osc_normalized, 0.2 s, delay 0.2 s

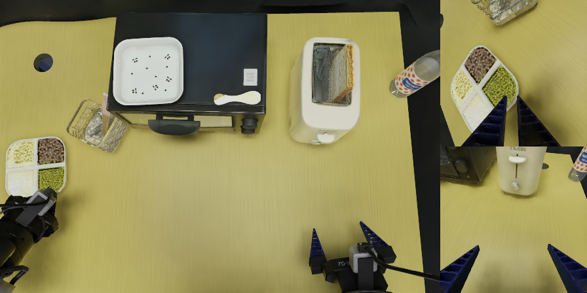R 247 -229 106, 81 11 -58, 16 -99 4, 103. L 322 472 57, 62 -3 -78, -56 -71 -42, 17. Camera 302 3 844, 18 5 -98, 1 -100 -5

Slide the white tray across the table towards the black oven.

[0.000, 0.000, 0.000, 0.000, 0.000, 0.000, -1.00, 0.023, 0.000, -0.096, 0.000, 0.000, 0.000, 0.68]
